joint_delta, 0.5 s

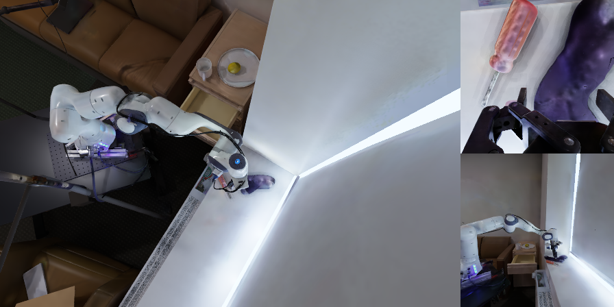R joints -12 71 -41 -61 42 122 3, 635 -462 66, 3 -7 -100, 81 58 -2, 89. Camera 535 -617 1452, 7 21 -98, 95 -32 0

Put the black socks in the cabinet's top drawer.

R472541511561508502514501
